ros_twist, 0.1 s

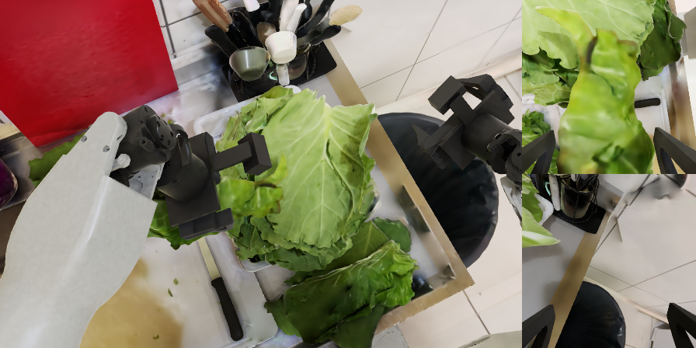R 442 -241 235, 79 3 -61, 32 -87 38, 89. L 425 126 285, -15 -32 -94, -98 17 9, 79. Camera 206 157 1009, 30 -13 -95, -39 -92 0

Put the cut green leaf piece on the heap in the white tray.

right_twist: {linear: {x: 0.000, y: 0.000, z: 0.000}, angular: {x: 0.00, y: 0.00, z: 0.00}}
right_gripper: {position: 0.089}
left_twist: {linear: {x: 0.038, y: -0.118, z: 0.005}, angular: {x: 0.13, y: 0.00, z: -0.02}}
left_gripper: {position: 0.076}
